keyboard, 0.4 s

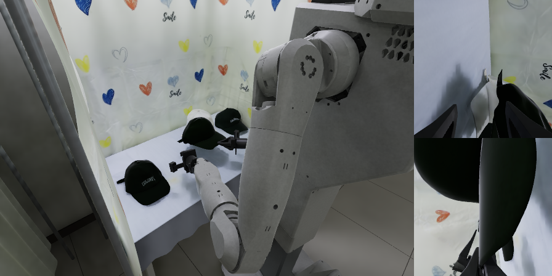R 69 688 957, -99 7 13, 6 100 -1, 4. L -116 709 870, -45 34 83, -17 -94 30, 48. Base. Camera 826, 0 56 83, 100 0 0

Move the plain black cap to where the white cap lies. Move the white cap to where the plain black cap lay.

R> a70 f11 s5 k1 e3 l2 x4 L> a37 r12 s47 q1 z2 B 0 0 0.1
